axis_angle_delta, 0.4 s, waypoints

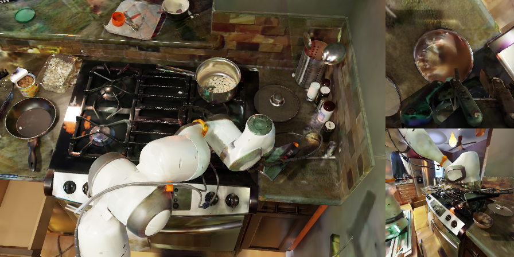R 475 -390 307, 17 -13 -98, -78 59 -21, 40. Camera -189 -244 1551, 53 8 -85, 13 -99 -1

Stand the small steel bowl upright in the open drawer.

position: -0.8 -0.9 -4.9; rotation: -0.94 0.34 0.01 0.2; gripper: 3.6
